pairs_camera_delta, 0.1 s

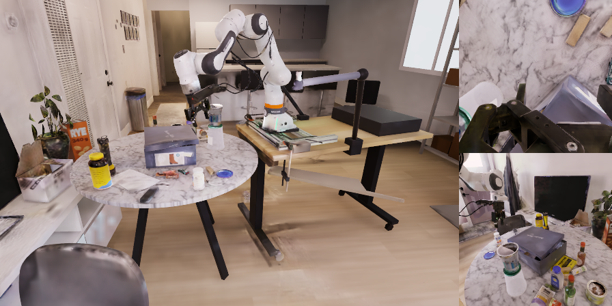R -140 -154 1365, 22 83 52, -64 52 -57, 82. Camera 635, 0 -92 -39

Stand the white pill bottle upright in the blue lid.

position x=-3 y=+34 z=-31 rotation rx=-2.5 ry=-5.2 rz=-1.5 grip=-1
